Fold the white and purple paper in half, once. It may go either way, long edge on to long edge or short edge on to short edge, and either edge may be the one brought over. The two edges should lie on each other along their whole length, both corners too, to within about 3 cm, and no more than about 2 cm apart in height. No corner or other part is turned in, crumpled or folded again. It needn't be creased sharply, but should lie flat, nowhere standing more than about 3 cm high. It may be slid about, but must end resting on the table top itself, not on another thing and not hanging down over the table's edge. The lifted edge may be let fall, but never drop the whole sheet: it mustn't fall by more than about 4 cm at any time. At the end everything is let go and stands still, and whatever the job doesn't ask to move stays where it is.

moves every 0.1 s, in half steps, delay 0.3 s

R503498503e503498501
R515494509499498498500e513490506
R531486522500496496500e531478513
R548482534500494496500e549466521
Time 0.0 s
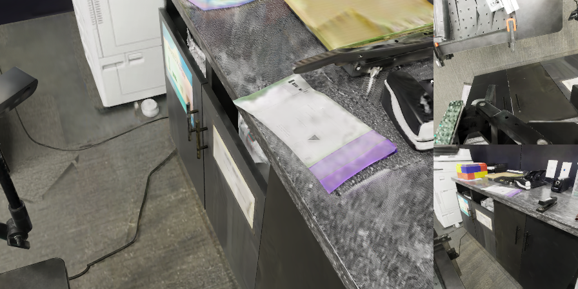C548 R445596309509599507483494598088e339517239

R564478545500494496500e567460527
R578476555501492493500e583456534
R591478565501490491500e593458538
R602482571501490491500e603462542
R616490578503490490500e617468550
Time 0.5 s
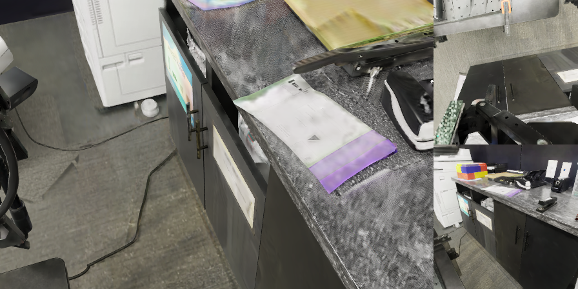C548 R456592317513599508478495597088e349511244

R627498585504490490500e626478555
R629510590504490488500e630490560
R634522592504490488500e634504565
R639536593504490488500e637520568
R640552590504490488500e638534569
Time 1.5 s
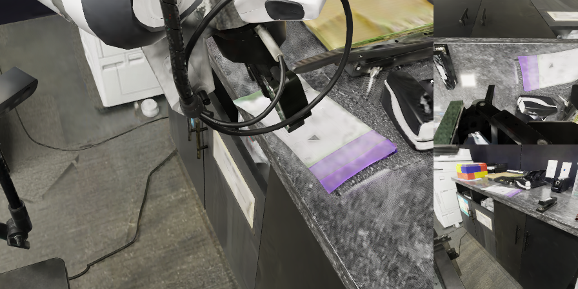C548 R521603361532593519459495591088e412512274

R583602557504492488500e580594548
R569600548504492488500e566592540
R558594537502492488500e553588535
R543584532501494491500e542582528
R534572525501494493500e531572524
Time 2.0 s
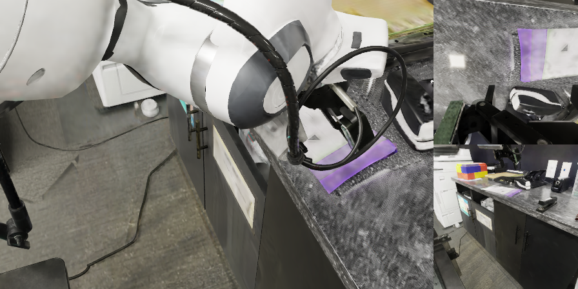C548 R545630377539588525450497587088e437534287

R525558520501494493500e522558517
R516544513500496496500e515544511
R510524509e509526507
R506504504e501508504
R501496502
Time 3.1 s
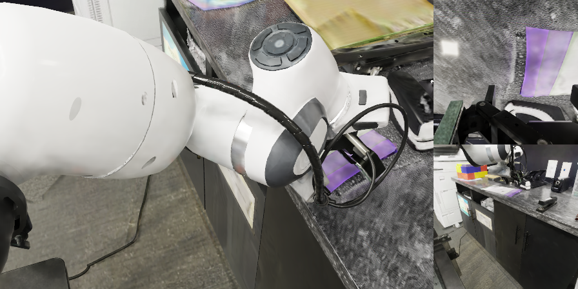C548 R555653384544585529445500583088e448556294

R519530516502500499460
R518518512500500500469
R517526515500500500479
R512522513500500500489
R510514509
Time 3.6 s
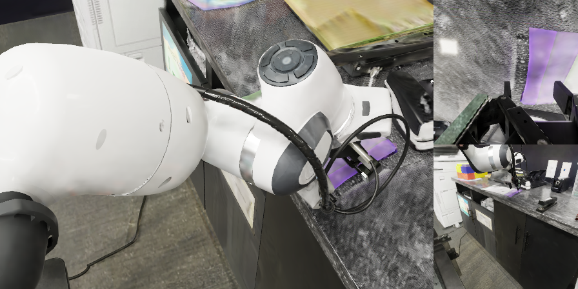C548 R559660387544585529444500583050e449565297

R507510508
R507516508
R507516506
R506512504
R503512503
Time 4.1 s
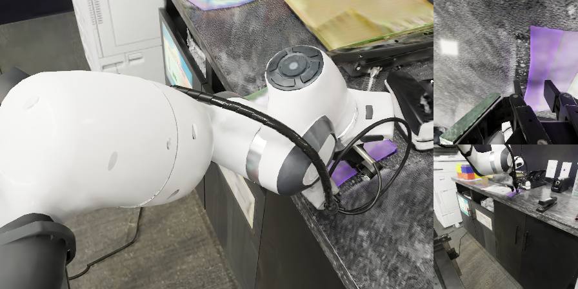C548 R561665390544585529444501583033e450573299

R501510502
R503506501502500499466
R500508500500500500466
R500508500501500502469
R500508496501500502480
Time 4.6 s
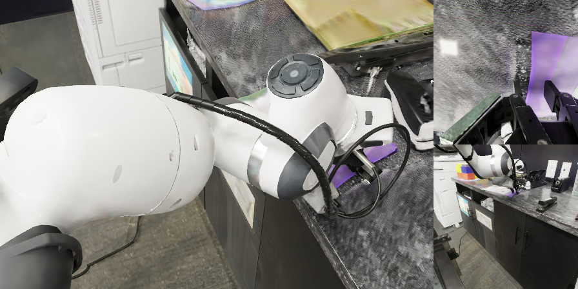C548 R562668391545585529444501583032e450577299

R499510498501500502489
R497508499500500500491
R497508499500500500491
R497508499500500500491
R497508499
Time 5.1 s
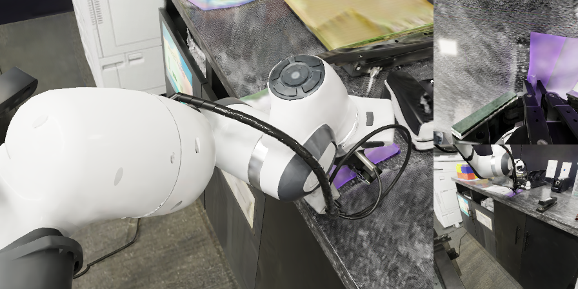C548 R562668391544585530444500583009e450576299

R497508499
R497508499
R497508499
R497508499
R497508499
R497508499
R497488499
R497468499
R500428496
R503400492
R504394488
R502400488
R504408490
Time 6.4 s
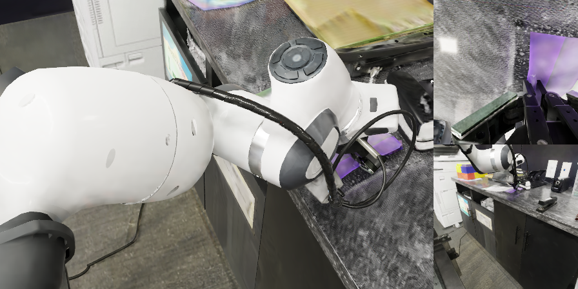C548 R563658390545584530444501583009e450570298

R504410490
R503428492
R501446493
R501476497
R499494498
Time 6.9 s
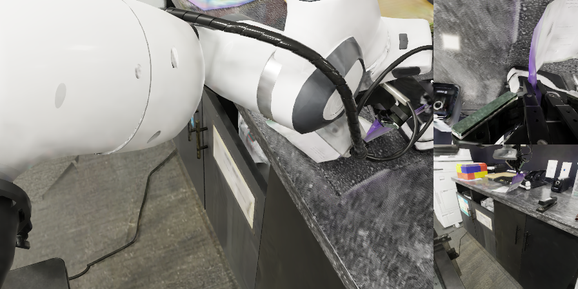C548 R564632388545584529445501583009e448555294

hold
hold
R503496501
R502496499
hold
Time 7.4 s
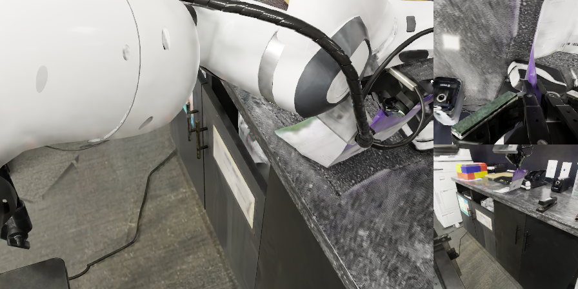C548 R564628387544585529444500583009e447552293

hold
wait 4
R486508525503500501491
R471516551
R468518560504502500491
R476524553504504500491
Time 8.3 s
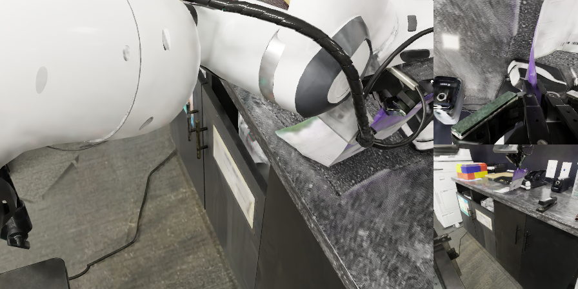C548 R564628388544585530444500583009e447553293

R481530544506504500491
R477538550506502500491
R485524536
R489526530502502499491
R487534533504504500491
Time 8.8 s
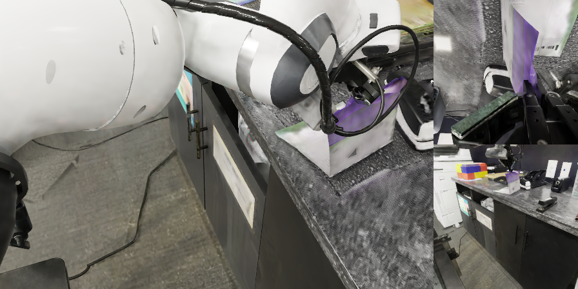C548 R556634402543584534445495583009e445557299

R476554548507504501491
R486536534
R495532524504502499491
R491540525504504500491
R483558537506502500491
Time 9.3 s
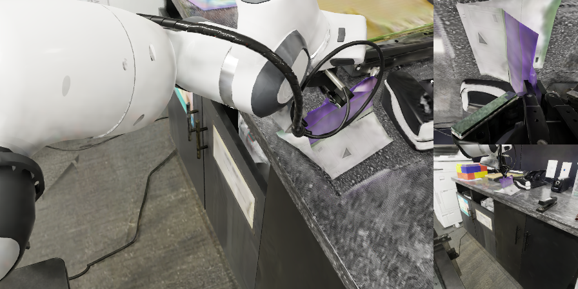C548 R550644412543583537446490584009e444566304

R489556532506502500491
R500538517506502500491
R500528511
R494526513502502499491
R496518510
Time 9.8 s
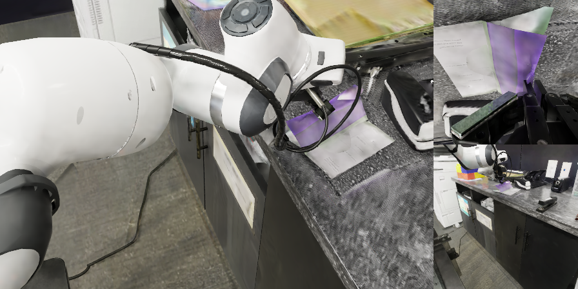C548 R547656418543581540448486584009e443577308

R500514506502502499491
R500514504
R500514504
R499514507502500499491
R500512506
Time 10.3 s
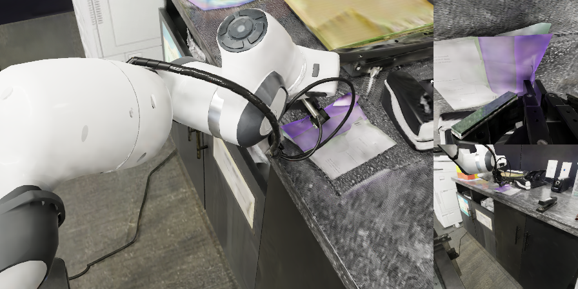C548 R546662420543580541449484585009e443583309

R500516504503500501491
R500510504
R500502504
hold
hold
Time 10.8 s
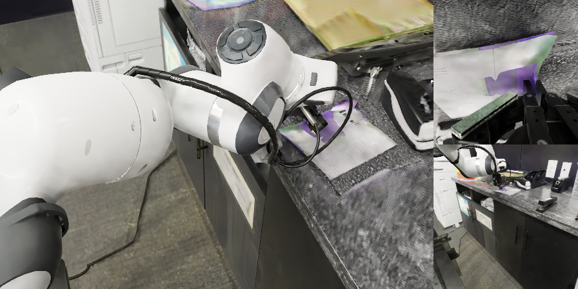C548 R546665421543580542449483584009e443587310

hold
hold
R498500501500500500531
R498498501500500500531
R497486497498500501540
R496474495498500501540
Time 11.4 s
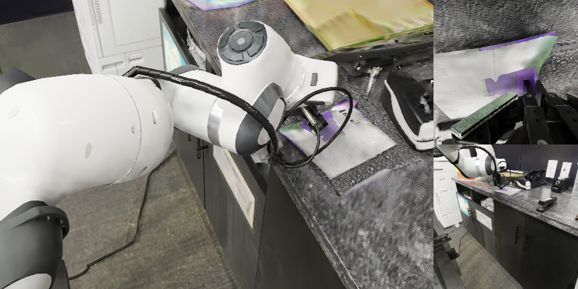C548 R546665421543580542449483584009e443587309

R484446481490498502540
R473428466483496505540
R461418457478496509540
R461422457478496509531
R468450468481496506522
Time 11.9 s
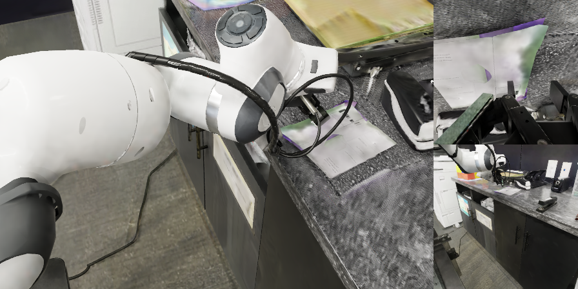C548 R544658420542582539448486584052e442578309

R476466473486496503512
R490486485494498502500
R498496494
R501504497
hold
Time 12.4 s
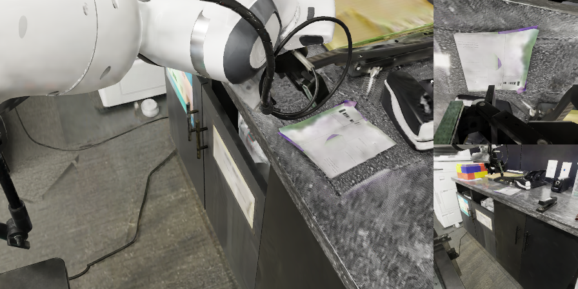C548 R536642412536589527445497584088e439556306

hold
hold
hold
hold
hold
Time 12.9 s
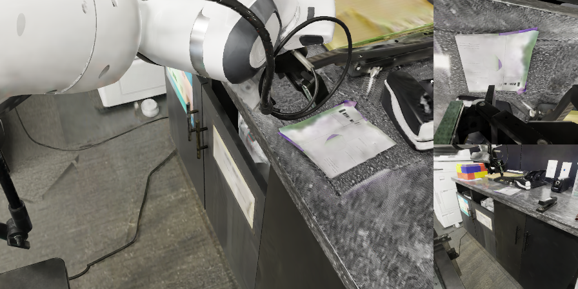C548 R536642411535590527445496584088e439555305

hold
hold
hold
hold
hold
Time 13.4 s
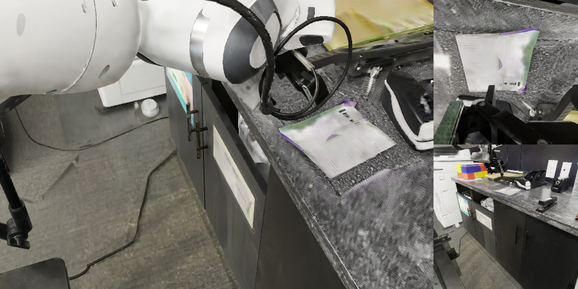C548 R536642411536589527445497584088e439555305

hold
hold
hold
hold
hold
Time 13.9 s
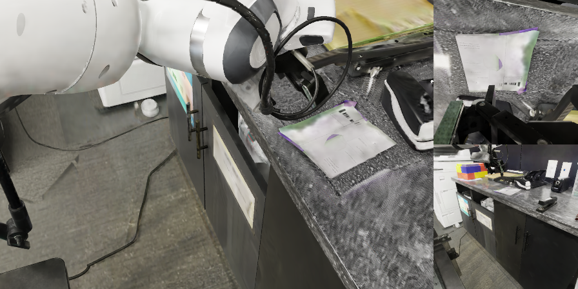C548 R536642411536589527445497584088e439555305

done
